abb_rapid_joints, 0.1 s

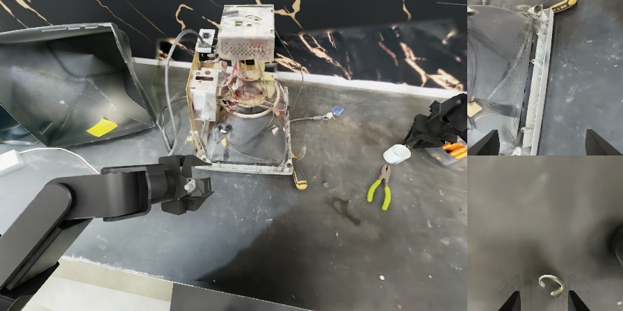R joints -40 49 41 -46 -68 -14 70, 564 -557 24, 5 -2 -100, -47 -88 -1, 30. L joints 3 -37 -24 130 19 -47 -47, 378 82 165, 39 -67 -63, -88 -7 -47, 55. Torso joints 60. Base. Camera 220 27 540, 50 0 -87, 0 -100 0
T_ROB_R: MoveAbsJ [-39.5,49.0,40.7,-46.3,-67.7,-14.4,70.5], vmax, fine, tool0;
T_ROB_R: g_MoveTo 30.0;
T_ROB_L: MoveAbsJ [3.4,-37.0,-23.8,129.6,19.2,-46.6,-47.2], vmax, fine, tool0;
T_ROB_L: g_MoveTo 55.3;
Set_torso [60.0];
Set_base [0.0,0.0,0.0];

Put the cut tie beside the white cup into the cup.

T_ROB_R: MoveAbsJ [-40.7,48.9,42.5,-44.5,-68.6,-13.6,69.7], vmax, fine, tool0;
T_ROB_R: g_MoveTo 31.4;
T_ROB_L: g_MoveTo 55.6;
